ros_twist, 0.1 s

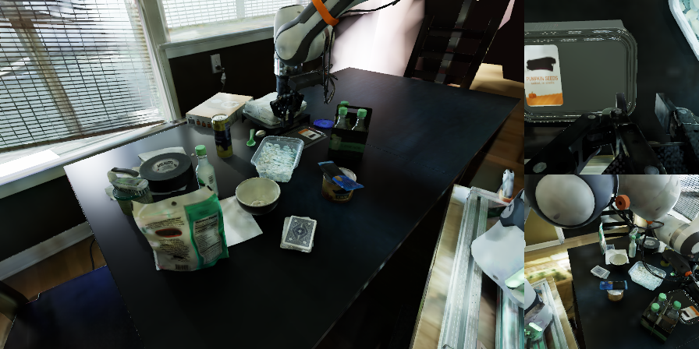R 646 -212 91, 0 0 -100, 25 97 0, 34. Camera 192 502 480, 51 -63 -59, -79 -61 -4

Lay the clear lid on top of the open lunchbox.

twist: {linear: {x: 0.003, y: 0.006, z: -0.093}, angular: {x: 0.00, y: 0.00, z: 0.00}}
gripper: {position: 0.034}
